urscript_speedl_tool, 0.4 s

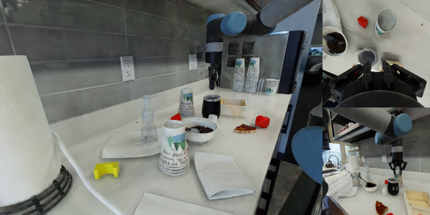R 243 147 763, 0 100 0, 22 0 97, 30. Camera 316, -1 31 95, 100 4 0

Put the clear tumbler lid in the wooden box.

speedl(in_tool([0.004, 0.002, 0.051, 0.00, 0.00, 0.00]), a=5)
rq_move(166)
